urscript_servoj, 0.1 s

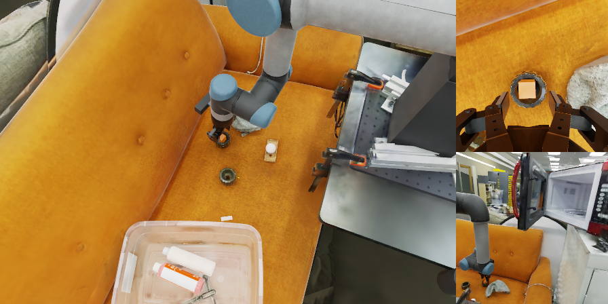R joints -190 11 80 -183 -92 9, 536 37 62, 4 -4 -100, -31 -95 3, 52. Camera 317 577 1102, 15 -41 -90, -94 -34 0
servoj([-3.3103, 0.1927, 1.3956, -3.2013, -1.6045, 0.1487])
rq_move(100)

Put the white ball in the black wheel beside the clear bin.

servoj([-3.3117, 0.1400, 1.4500, -3.2090, -1.6028, 0.1474])
rq_move(98)
